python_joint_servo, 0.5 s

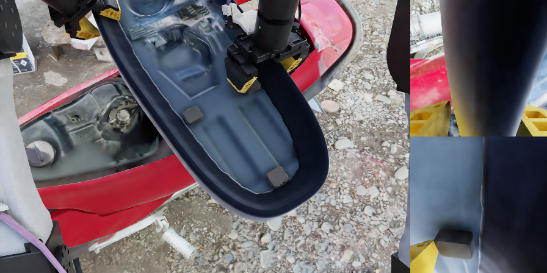R joints 25 119 104 -70 0 -8, 378 -54 708, 7 2 -100, 55 -84 2, 78. L joints 13 122 106 -54 34 -11, 493 250 737, 40 -49 -78, 18 -79 58, 45. Camera -118 36 1125, 64 1 -76, 4 -100 1
right.servo_j([0.439, 2.072, 1.808, -1.229, 0.008, -0.140])
right.gripper.move(0.078)
left.servo_j([0.229, 2.134, 1.857, -0.948, 0.598, -0.191])
left.gripper.move(0.045)

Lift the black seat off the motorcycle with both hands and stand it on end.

right.servo_j([0.436, 2.049, 1.892, -1.292, 0.029, -0.152])
right.gripper.move(0.063)
left.servo_j([0.231, 2.103, 1.908, -0.995, 0.625, -0.194])
left.gripper.move(0.001)
